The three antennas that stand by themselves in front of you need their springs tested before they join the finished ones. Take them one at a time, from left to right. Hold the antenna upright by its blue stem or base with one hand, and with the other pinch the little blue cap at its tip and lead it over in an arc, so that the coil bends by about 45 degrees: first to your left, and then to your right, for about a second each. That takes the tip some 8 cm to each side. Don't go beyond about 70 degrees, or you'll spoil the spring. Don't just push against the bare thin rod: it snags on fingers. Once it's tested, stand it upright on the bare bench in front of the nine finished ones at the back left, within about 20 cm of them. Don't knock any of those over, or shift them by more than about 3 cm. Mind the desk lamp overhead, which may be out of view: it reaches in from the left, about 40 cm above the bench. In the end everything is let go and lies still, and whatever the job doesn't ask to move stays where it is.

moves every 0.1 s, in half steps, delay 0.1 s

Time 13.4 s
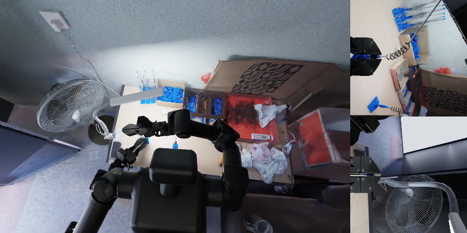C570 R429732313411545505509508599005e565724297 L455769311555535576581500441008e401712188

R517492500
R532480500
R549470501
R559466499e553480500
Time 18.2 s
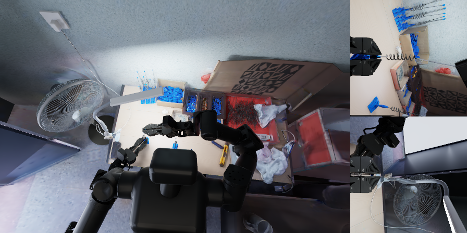C570 R457725312411546505510508599005e589721289 L455769311555535576581500441008e401712188

R487494502498500501521
R498494504501502502516
R495488503502500503506 L494510499
R495488503 L494510499
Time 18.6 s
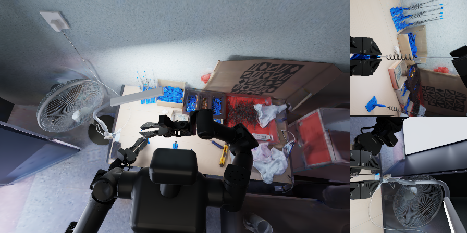C570 R454725311412547504509509599023e585722290 L456768311556534576581500441008e401712188

R496488505 L496506498
R498492504 L497504499
R499494503
R515484497503500501522 L498520508500498500493
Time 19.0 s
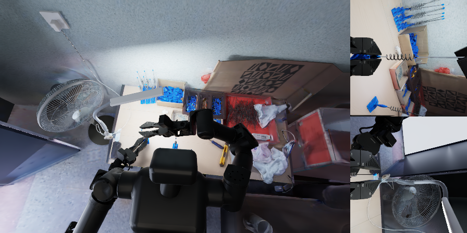C570 R454724312411546504509509599023e585722290 L455769311555535576581500441008e401713188

R532476493507500500522 L497538517
R541474497509502499516 L507532536502496499493
R544474494509502499506 L514520553502494499493
R538476496509500499500 L521506563502494499493
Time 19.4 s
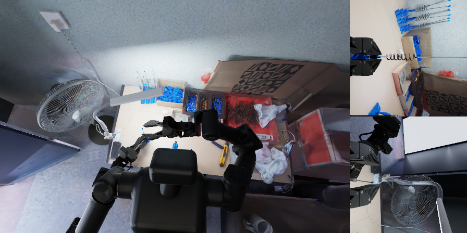C570 R460720310411545506509505599044e589720289 L455775316553535577582500443008e402719192

R534480497507500500500 L522500565502492499493
R521488498 L525494565502492499493
R507496500 L526492564502494499493
L525492565503494501493
